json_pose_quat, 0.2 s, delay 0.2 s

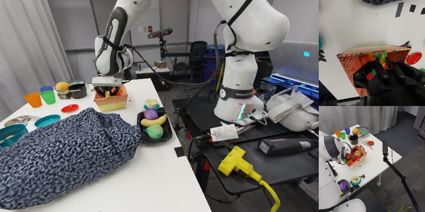R 575 -320 71, 17 -21 -96, 98 8 16, 29. Camera 412 474 418, -16 -86 -48, -98 20 -3
{"arm": {"position": [0.575, -0.320, 0.071], "rotation": [0.136, 0.680, 0.720, -0.017], "gripper": 0.029}}

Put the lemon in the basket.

{"arm": {"position": [0.582, -0.326, 0.059], "rotation": [0.145, 0.685, 0.714, -0.019], "gripper": 0.000}}
